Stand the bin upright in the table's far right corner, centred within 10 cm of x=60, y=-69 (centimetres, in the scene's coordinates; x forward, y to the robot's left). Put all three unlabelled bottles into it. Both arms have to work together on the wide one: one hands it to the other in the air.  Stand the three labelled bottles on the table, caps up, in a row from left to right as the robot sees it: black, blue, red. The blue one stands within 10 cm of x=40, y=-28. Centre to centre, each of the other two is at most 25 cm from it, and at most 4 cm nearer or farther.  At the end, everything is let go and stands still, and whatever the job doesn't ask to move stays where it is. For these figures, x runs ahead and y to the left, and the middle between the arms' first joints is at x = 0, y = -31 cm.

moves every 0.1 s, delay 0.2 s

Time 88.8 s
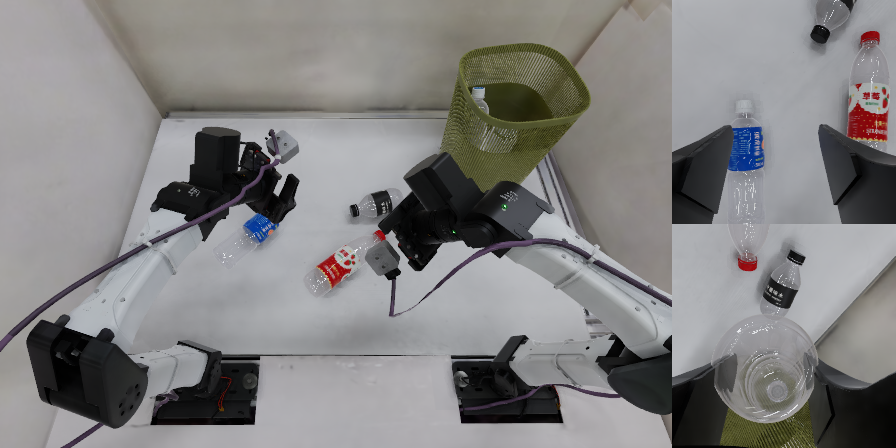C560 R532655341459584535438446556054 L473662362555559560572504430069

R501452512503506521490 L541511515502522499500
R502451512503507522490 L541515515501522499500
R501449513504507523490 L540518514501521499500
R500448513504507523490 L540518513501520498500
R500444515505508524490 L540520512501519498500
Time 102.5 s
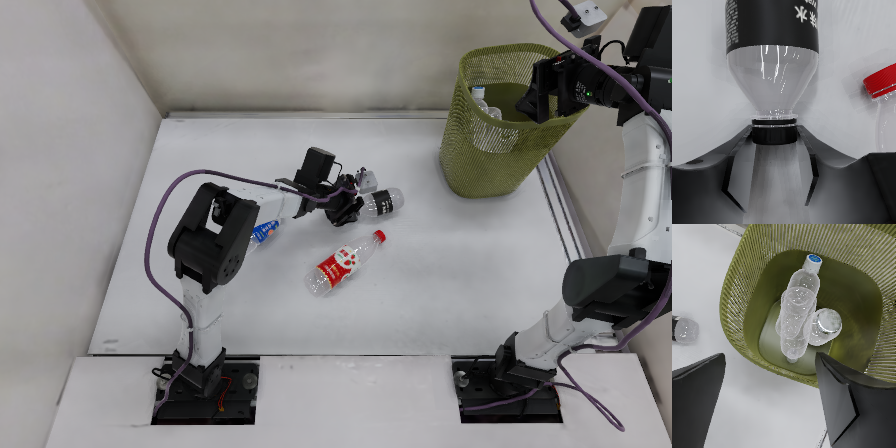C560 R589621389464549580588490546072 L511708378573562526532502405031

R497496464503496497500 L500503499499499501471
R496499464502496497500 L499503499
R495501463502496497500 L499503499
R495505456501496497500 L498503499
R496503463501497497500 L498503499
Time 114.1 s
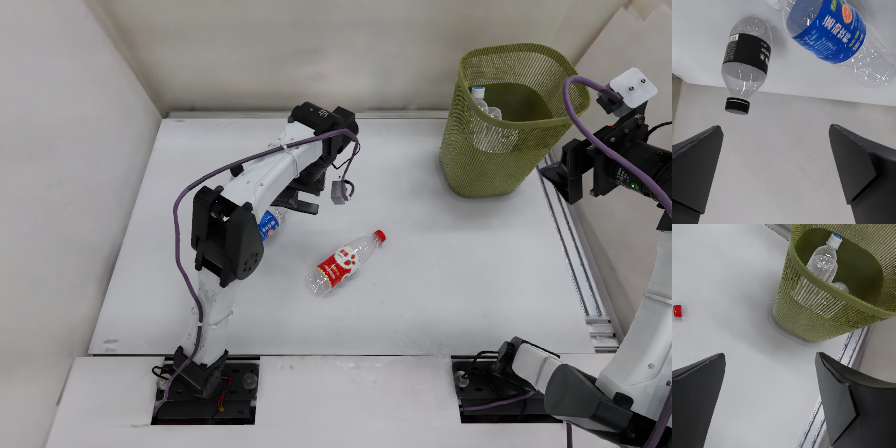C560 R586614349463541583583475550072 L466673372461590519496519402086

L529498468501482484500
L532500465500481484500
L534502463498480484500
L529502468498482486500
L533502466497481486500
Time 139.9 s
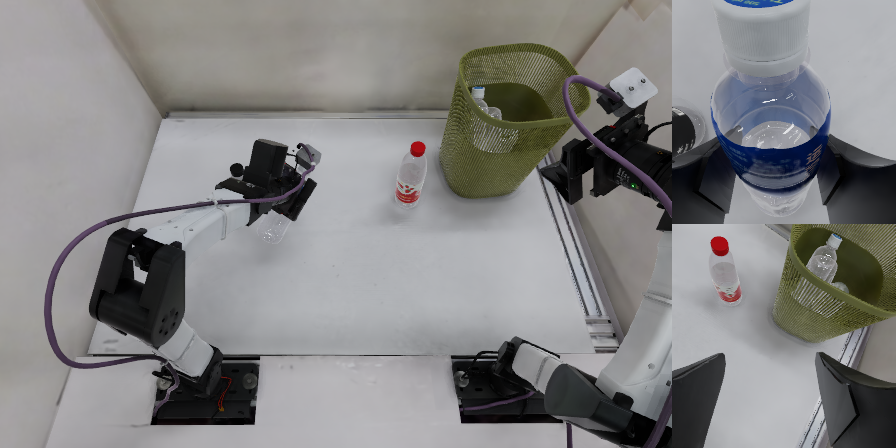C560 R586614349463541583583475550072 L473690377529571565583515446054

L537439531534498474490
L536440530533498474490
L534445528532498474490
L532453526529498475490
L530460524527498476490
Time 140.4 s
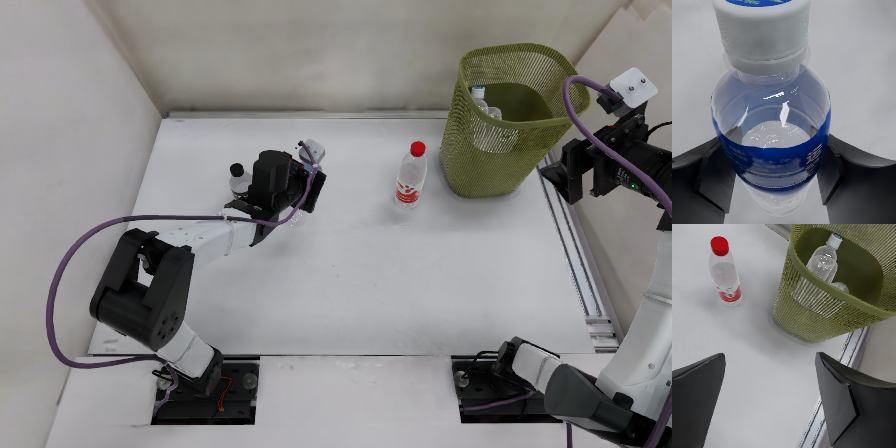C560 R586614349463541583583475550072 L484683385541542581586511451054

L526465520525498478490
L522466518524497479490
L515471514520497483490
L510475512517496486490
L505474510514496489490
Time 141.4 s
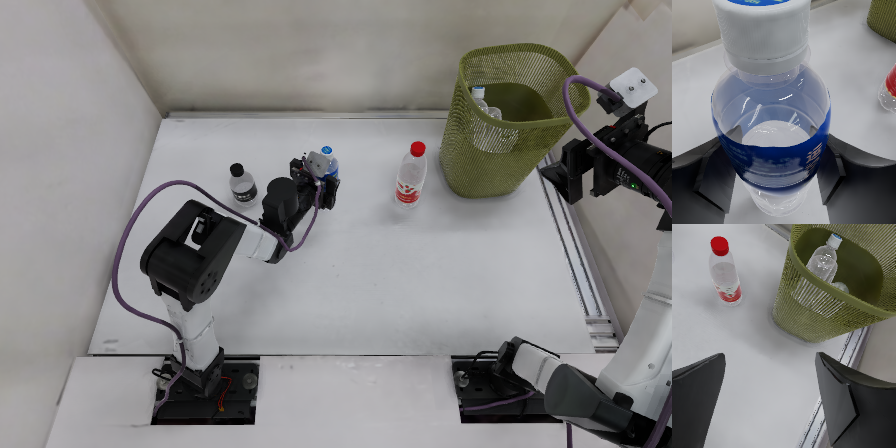C560 R586614349463541583583475550072 L495685392549507587587503451054

L501493504504497495490
L500495504503496496490
L500495504502496496490
L500494504501496497490
L500495503500497497490
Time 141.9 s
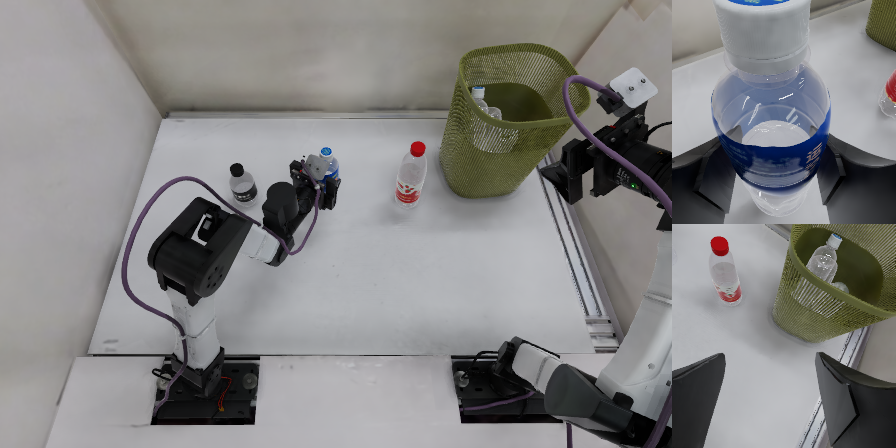C560 R586614349463541583583475550072 L495685392549501587587503451054

L500495503500497498490
L500495503500497498490
L500495503500497498490
L501495503
L501495502
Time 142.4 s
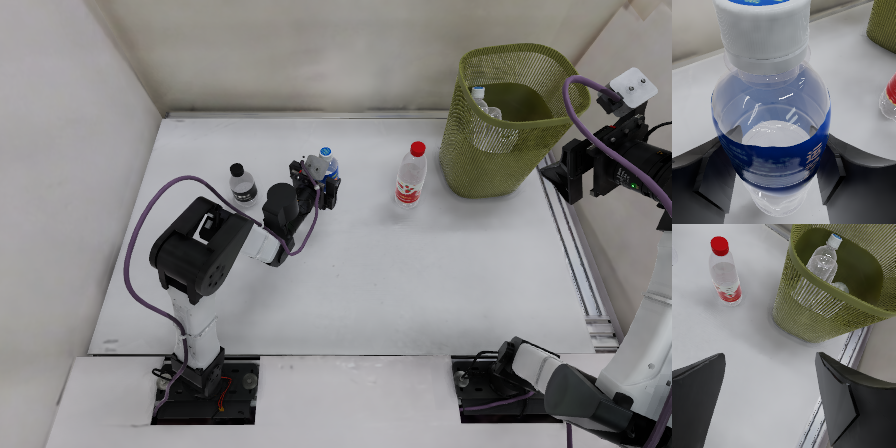C560 R586614349463541583583475550072 L495685392548501588588502452054

L501495502
L501495502
L502495502
L502495502
L502495502
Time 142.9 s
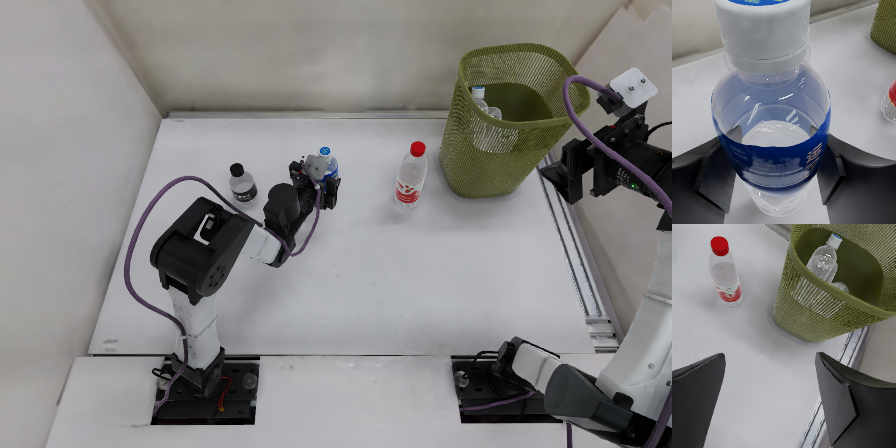C560 R586614349463541583583475550072 L495685392546501589589501454054

L501495501
L501495501
L501495501
L500495501
L500496501
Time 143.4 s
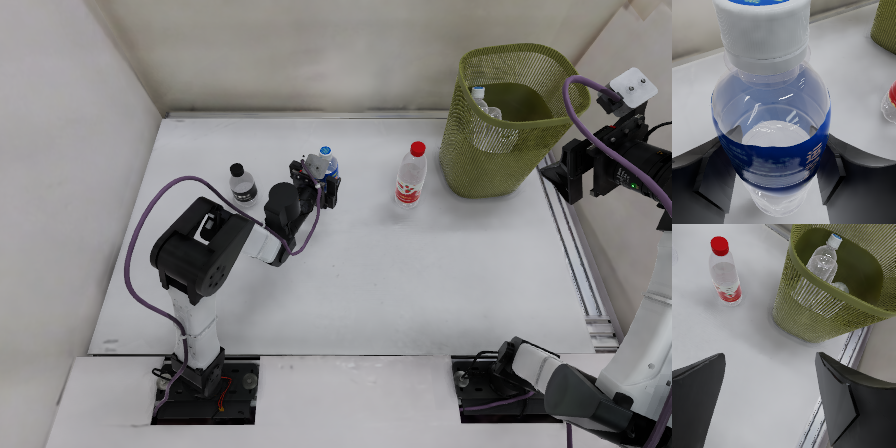C560 R586614349463541583583475550072 L495685393546502589589501454054

L500496500
L500496500
L500496500501500499536
L500496500501500499536
L500496500501500499533
L500496500
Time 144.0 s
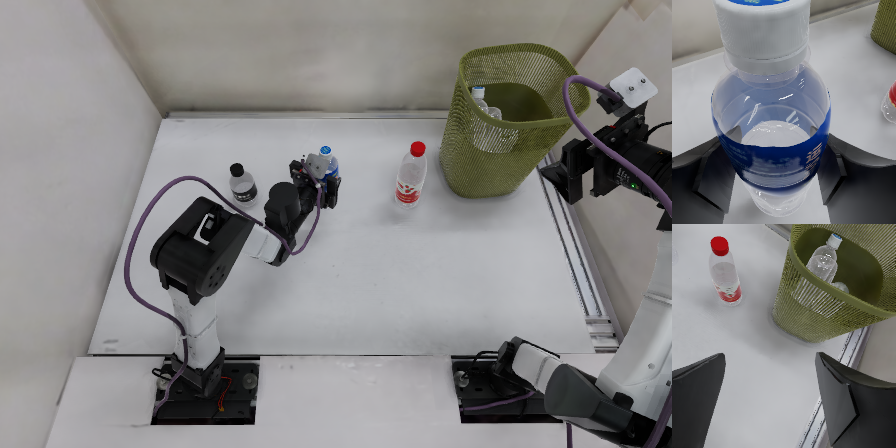C560 R586614349463541583583475550072 L495685393546502589589501454070

L500496500
L500496500
L500496500
L497493494
L493489488
L487484477
L482482467
L480485463
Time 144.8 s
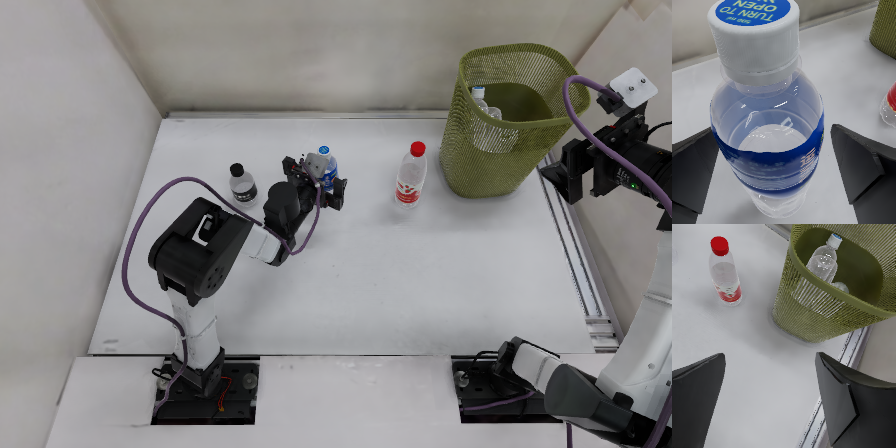C560 R586614349463541583583475550072 L495683392546500589589501454089

L480490464497500502500
L484501468495500503500
L487511472493501504500
L492518473493502504500
L494522473492502505500
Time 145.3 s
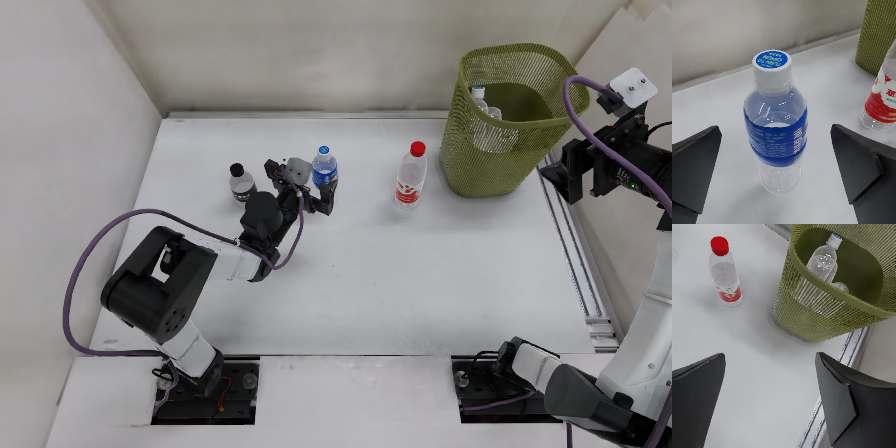C560 R586614349463541583583475550072 L488668380546492589589500454089

L499522463492505505500
L503519456493507505500
L502518463494506504500
L503520466494506504500
L503525471493505505500
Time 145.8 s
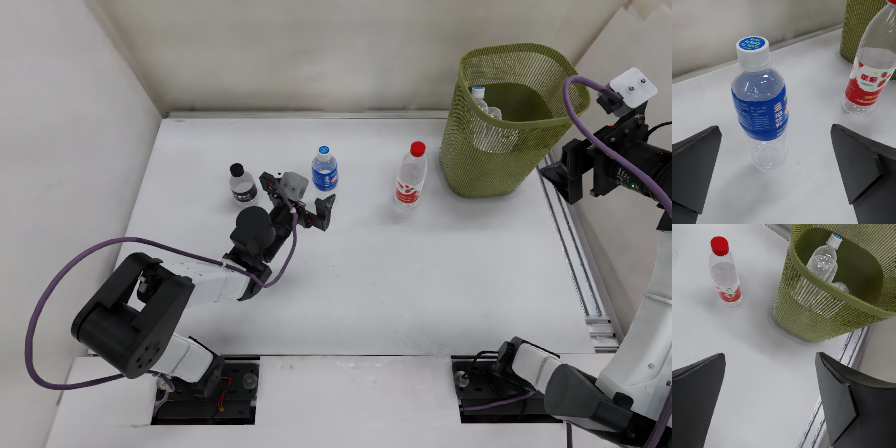C560 R586614349463541583583475550072 L489667368551493586586500449089

L504529470492506506500
L503526472493505506500
L500524480494504505500
L500525483493503505500
L499527485493503506500
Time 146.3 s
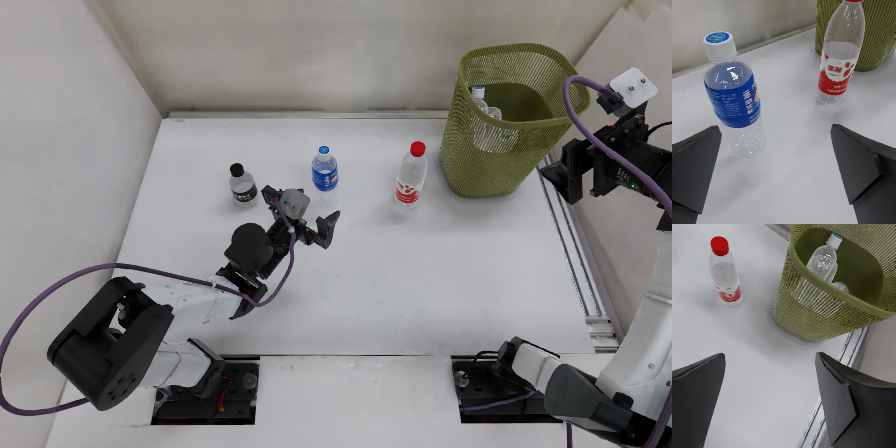C560 R586614349463541583583475550072 L491666359557493582582500443089

L500526484493503506500
L500525484494503505500
L500525484494503505500
L500526485494503506500
L498525487494502506500
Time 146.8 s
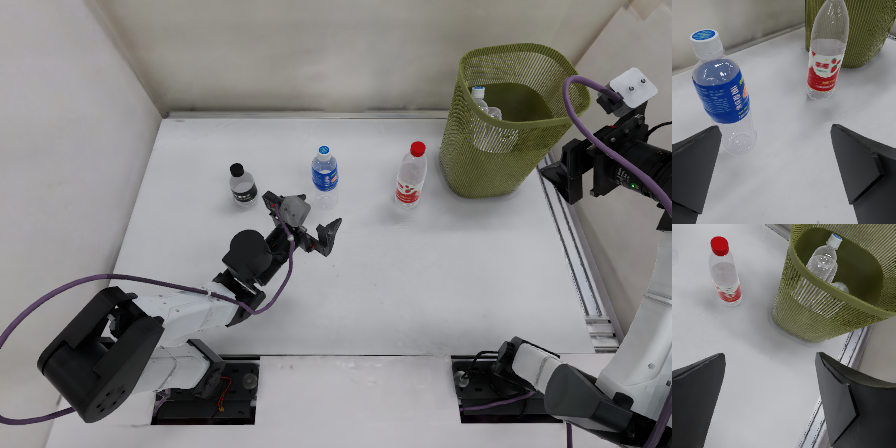C560 R586614349463541583583475550072 L492667356559493580581500441089

L497523490494501505500
L497525493494500506500
L496527494494500506500
L496527495493500506500
L496527495494500506500
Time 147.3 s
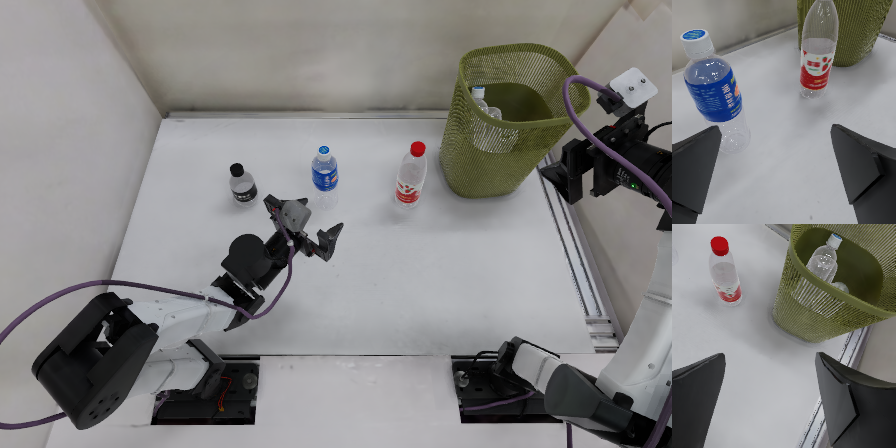C560 R586614349463541583583475550072 L493666354561493579580500439089

L496524496494500505500
L498516498496500504500
L499509500498500502500
L500504501
L500502501
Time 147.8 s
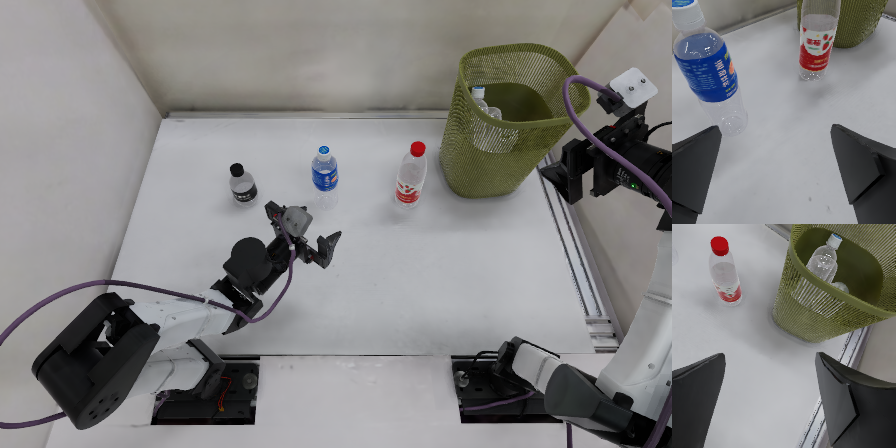C560 R586614349463541583583475550072 L492672352561500579579500439089

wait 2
L499498501
L500498501
L500498500
L501498500
L500497500
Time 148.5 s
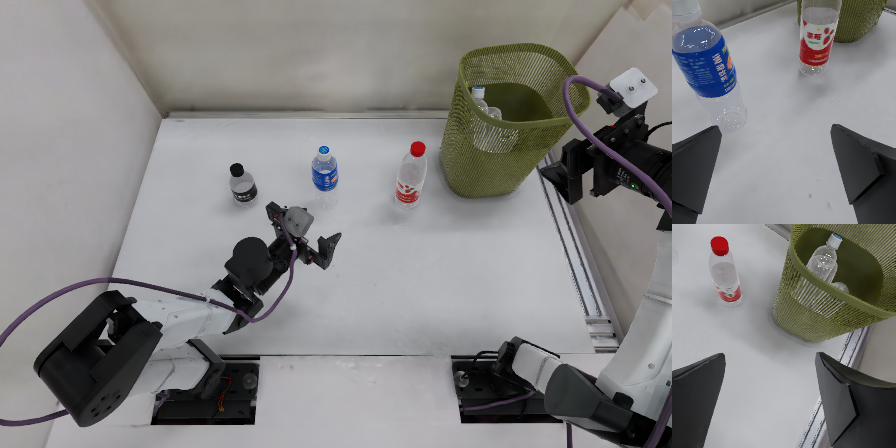C560 R586614349463541583583475550072 L492674352561501579579500439089

L500496501
L500497500
L500497500
L500498500
hold
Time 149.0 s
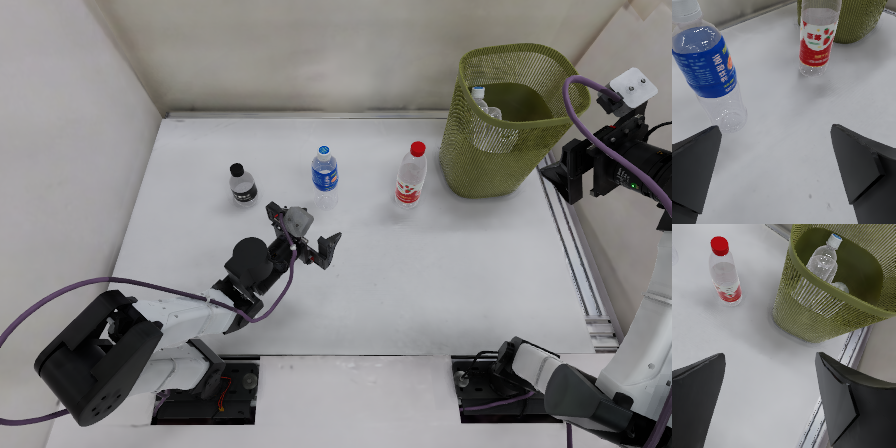C560 R586614349463541583583475550072 L492673352561501579579500439089

hold
hold
hold
hold
hold
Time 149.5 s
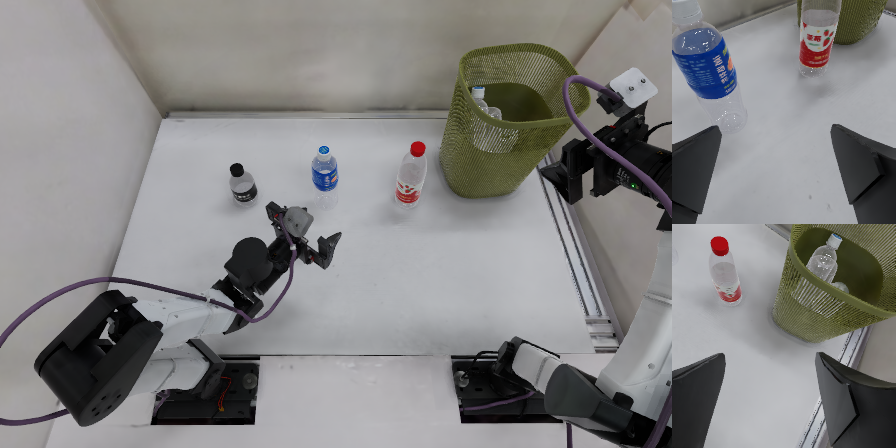C560 R586614349463541583583475550072 L492673352561501579579500439089

hold
hold
hold
hold
hold
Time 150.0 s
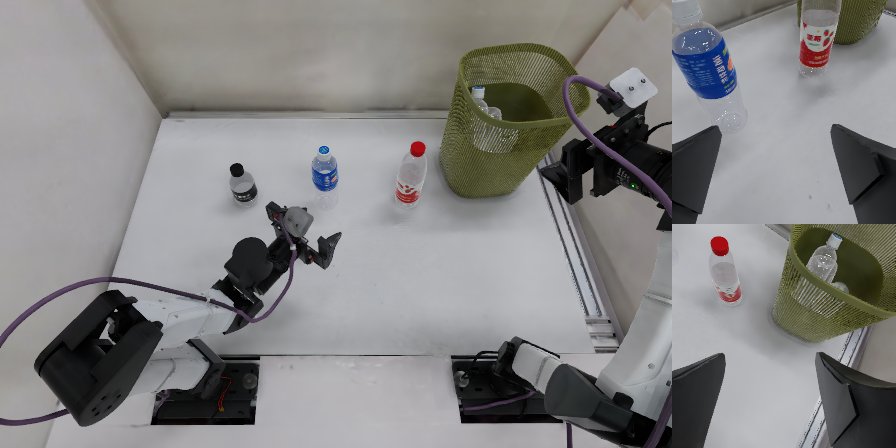C560 R586614349463541583583475550072 L492673352561501579579500439089

hold
hold
hold
hold
hold
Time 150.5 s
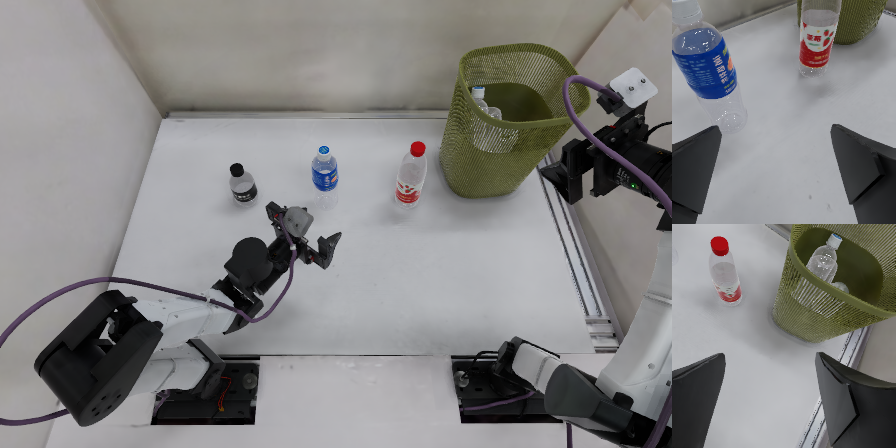C560 R586614349463541583583475550072 L492673352561501579579500439089

done
